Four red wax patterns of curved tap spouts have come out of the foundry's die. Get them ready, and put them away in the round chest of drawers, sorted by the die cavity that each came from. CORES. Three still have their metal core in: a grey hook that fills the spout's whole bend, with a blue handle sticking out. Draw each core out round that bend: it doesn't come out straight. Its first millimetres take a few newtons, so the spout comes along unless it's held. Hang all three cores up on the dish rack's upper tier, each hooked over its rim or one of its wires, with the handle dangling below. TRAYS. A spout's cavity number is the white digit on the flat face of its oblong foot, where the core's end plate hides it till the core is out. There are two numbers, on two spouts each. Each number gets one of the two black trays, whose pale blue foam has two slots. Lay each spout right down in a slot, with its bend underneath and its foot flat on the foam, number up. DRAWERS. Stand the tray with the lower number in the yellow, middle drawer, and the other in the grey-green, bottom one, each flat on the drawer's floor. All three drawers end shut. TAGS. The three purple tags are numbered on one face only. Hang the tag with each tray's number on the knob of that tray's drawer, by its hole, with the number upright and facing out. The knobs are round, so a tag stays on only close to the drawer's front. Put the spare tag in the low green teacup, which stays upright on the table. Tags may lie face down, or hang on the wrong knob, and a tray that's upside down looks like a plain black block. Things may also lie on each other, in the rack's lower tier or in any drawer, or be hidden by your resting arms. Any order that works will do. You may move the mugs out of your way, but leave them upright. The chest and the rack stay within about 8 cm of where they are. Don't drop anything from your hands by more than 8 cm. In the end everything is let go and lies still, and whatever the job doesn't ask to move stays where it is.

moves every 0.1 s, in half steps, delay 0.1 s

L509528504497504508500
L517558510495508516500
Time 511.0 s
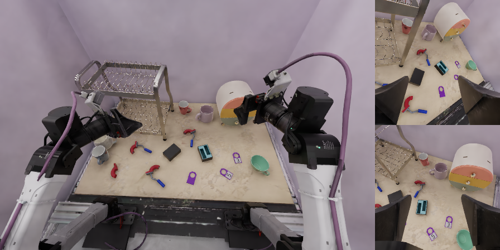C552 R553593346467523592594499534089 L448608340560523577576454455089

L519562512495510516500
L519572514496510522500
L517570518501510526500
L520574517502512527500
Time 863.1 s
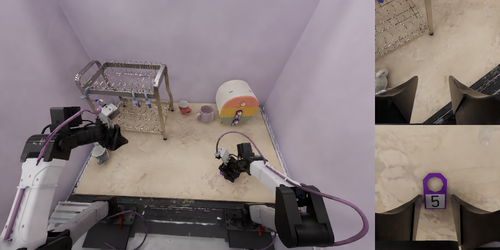C552 R552699325460587529559501581045 L433626336550559563578500438055

R499500494497500500491
R500500493497500500491
R499500494497500500491
R499500494
R499500494
R499478494
R501456496
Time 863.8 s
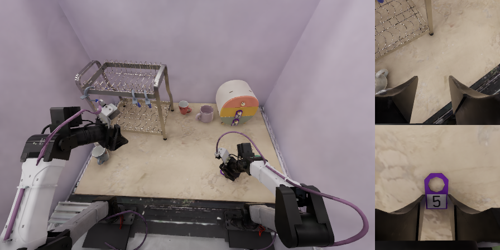C552 R552699325460587529559501581039 L433626336550559563578500438055

R513434500495500494490
R522414517497500488490
R544408531495498476490
R565416526488498469490
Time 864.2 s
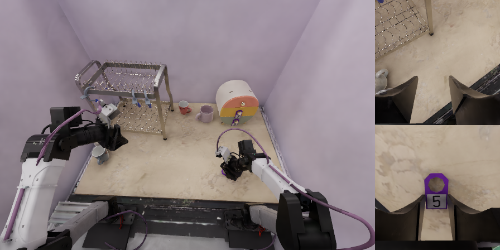C552 R554690324463589525559502581039 L433626336550559563578500438055

R583426520480498460490
R592434514475498456490
R599432512472496454490
R602428511473494452490
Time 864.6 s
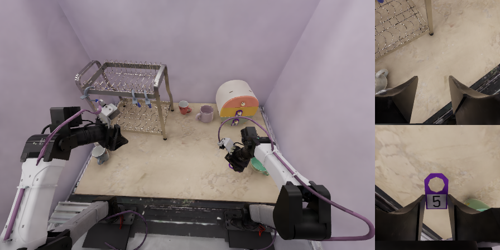C552 R562681328477596516559501581039 L433626336550559563578500438055

R607434511474494455490
R608442509474492455490
R589458502478494466490
R583470502480492467490
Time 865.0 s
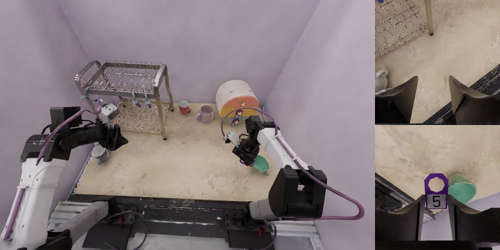C552 R575673331495600504558499581039 L433626336550559563578500438055

R576478505482494471490
R576480509483494472490
R562482514488496476490
R555486514490494480490
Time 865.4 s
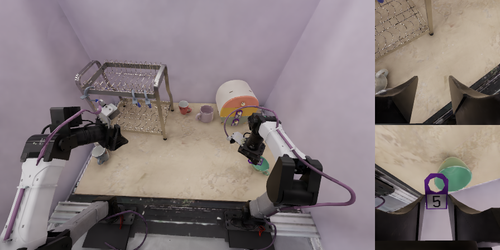C552 R584672331507600494557502582039 L433626336550559563578500438055

R549490512493496482490
R548492513495496484490
R543492512495496484490
R541490516496496485490
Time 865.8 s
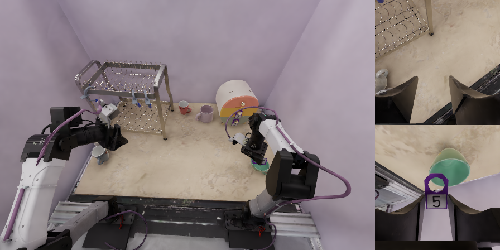C552 R588673331513598488556503583039 L433626336550559563578500438055

R540490517495496486490
R540490517497498488490
R536490515497498488490
R530488513498498489490
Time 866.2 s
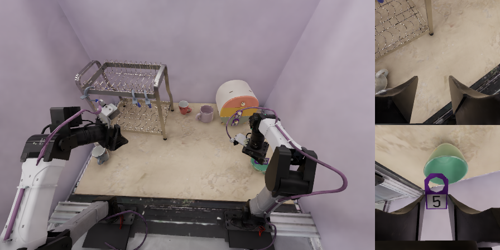C552 R591674331517597485555504583039 L433626336550559563578500438055

R525486514502498491490
R522486514503498492490
R520486513502498494490
R520486513502498494490
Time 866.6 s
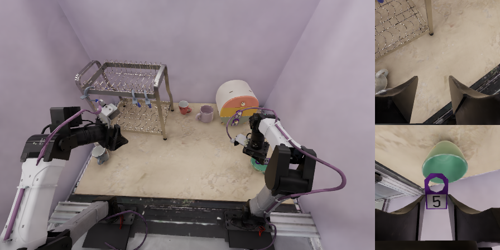C552 R592674331518597484555504584039 L433626336550559563578500438055

R519486512502498494490
R517488510
R511492506
R504496501
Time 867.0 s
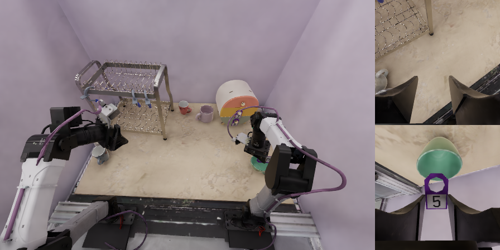C552 R594673333520597485554501584039 L433626336550559563578500438055

hold
hold
hold
hold
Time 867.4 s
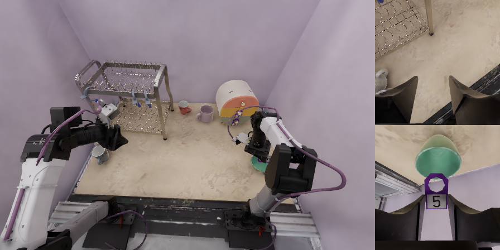C552 R595672333521597485554502584039 L433626336550559563578500438055

hold
R499516502
R499528504500502503490
R501544506
R499556504
R498562503
R498556503
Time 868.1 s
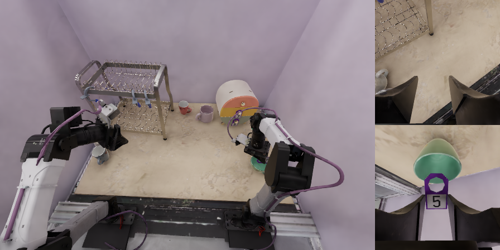C552 R595676333521596483554503584039 L433626336550559563578500438055

R498550506
R498538506506500502490
R496534505
R495532504
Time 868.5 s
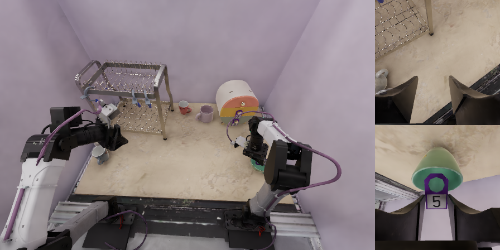C552 R595681333521596484554503584039 L433626336550559563578500438055

R496534502
R494536501
R496536499
R496532499
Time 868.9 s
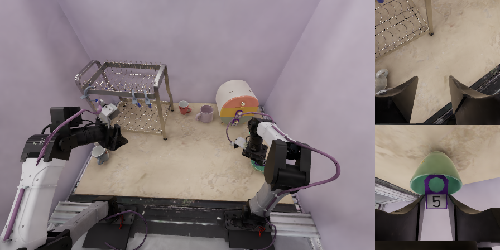C552 R595684334521597484554502584039 L433626336550559563578500438055

R496524499
R494520501
R494518498
R494516498
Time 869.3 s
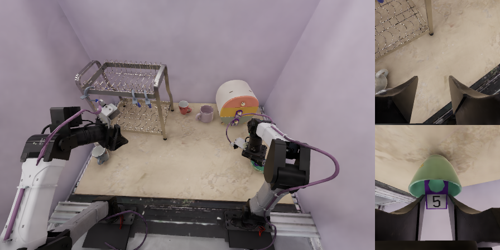C552 R596685334521597485554501584039 L433626336550559563578500438055

R495516496
R495514496
R496510499
R494506501
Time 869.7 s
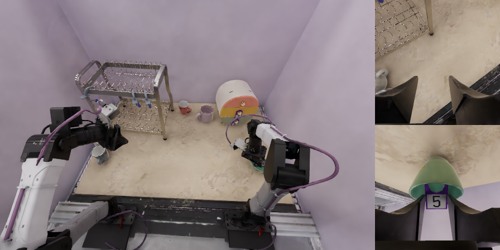C552 R595687333521597485554502584039 L433626336550559563578500438055

R496502502
hold
hold
hold
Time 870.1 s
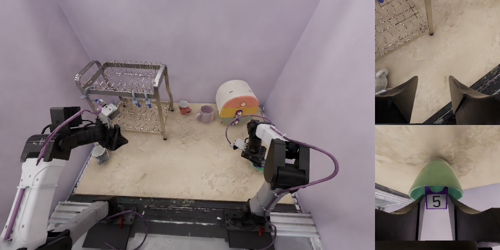C552 R595687334520597485554501584039 L433626336550559563578500438055

hold
R501500498500500500514
R501500498500500500514
R501500498500500500512
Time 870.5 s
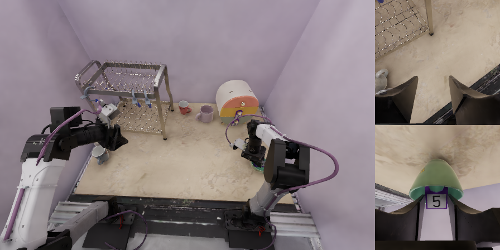C552 R595687334520597485554501584051 L433626336550559563578500438055

R498498499
R500498500
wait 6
R500474500
R500450500
R493428500500500503500
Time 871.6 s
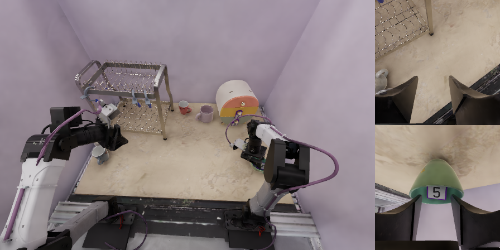C552 R595687333520597484554502584052 L433626336550559563578500438055

R488410506
R461410506508500509500
R437418500512500514500
R435438496509500514500
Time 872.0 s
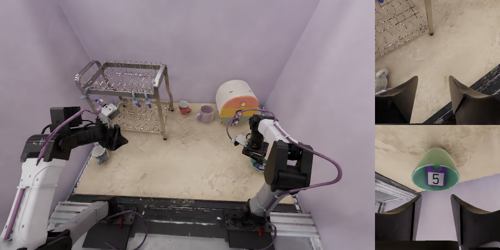C552 R594678335518597486554502584052 L433626336550559563578500438055

R425446496511502518537
R427452500511506518537
R428456503514506518527
R435458504515506516500
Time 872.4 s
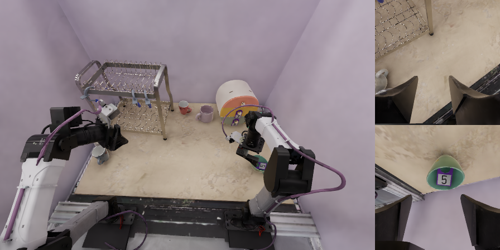C552 R584672334511599489552504585088 L433626336550559563578500438055

R445462504514506515500
R455464504513506512500
R458466506512506511500
R464468505510504510500
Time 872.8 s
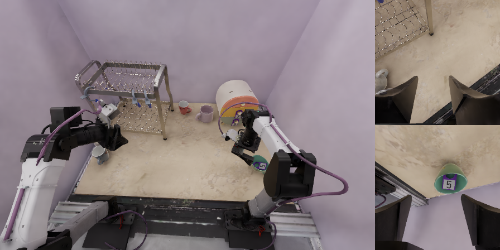C552 R577670334505600493553504585088 L433626336550559563578500438055

R466470505511504508500
R471470506511504508500
R471470506511504508500
R471470506510504507500
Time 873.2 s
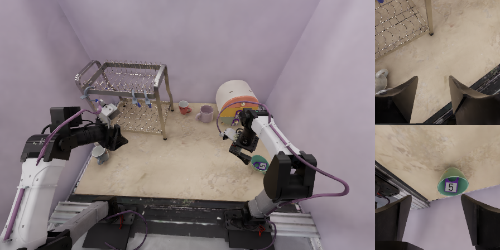C552 R573669334502600494553504585088 L433626336550559563578500438055

R475472506510502507500
R480474507509502504500
R485476506509502504500
R488476506509504502500
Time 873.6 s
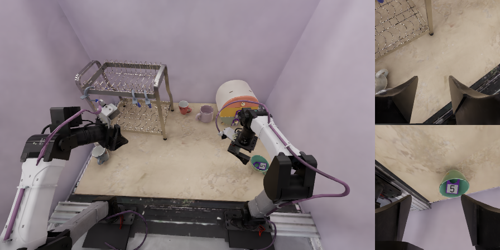C552 R571668334500600495553505585088 L433626336550559563578500438055

R488476506509502502500
R488476506509502502500
R491480506508502503500
R495486504
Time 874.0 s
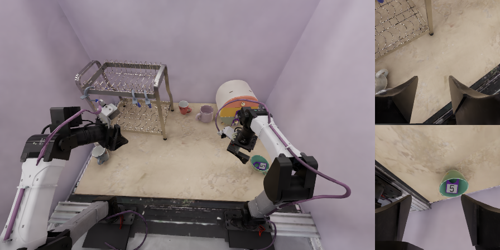C552 R570666335499600497553503585088 L433626336550559563578500438055

R497496500
hold
R501504498
R502504501
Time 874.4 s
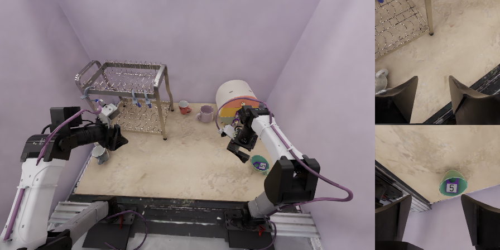C552 R570665335498600499554502584088 L433626336550559563578500438055

R502504501
R502504501
R502504501
R502504501
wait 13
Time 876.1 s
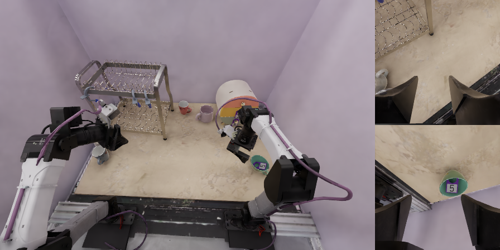C552 R570665335498600498554502584088 L433626336550559563578500438055

hold
hold
hold
hold
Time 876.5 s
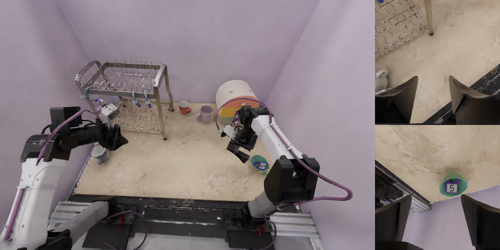C552 R570665335498600498554502584088 L433626336550559563578500438055

hold
hold
hold
hold
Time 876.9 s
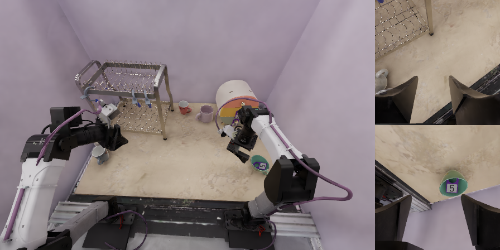C552 R570665335498600498554502584088 L433626336550559563578500438055

done
